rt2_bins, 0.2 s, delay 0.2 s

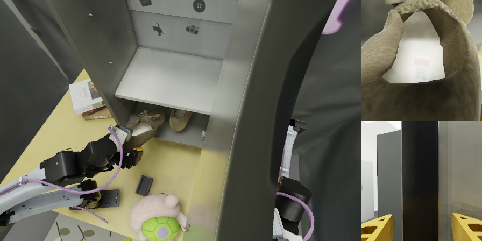R -158 -93 485, -3 91 42, 100 3 1, 49. L 146 126 227, 64 -48 -60, -58 -81 4, 81. Camera -153 -39 889, 50 -3 -86, -7 -100 0

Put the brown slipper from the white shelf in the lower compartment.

0 128 128 128 128 128 128 119 147 117 120 127 121 138 146
